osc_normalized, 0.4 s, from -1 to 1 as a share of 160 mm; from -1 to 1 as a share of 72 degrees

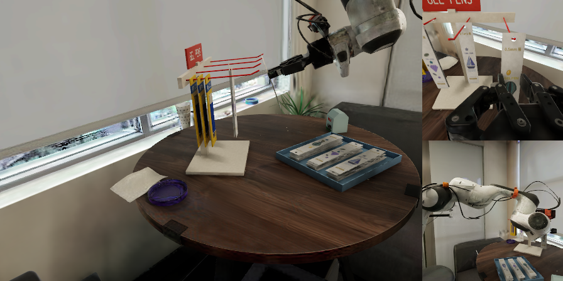R 781 -106 221, 78 52 -34, 55 -84 -1, 32. Camera 302 626 386, 67 -63 -39, -71 -70 -9

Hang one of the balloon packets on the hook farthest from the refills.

[0.108, 0.065, -0.043, 0.048, -0.074, -0.002, 1.00]
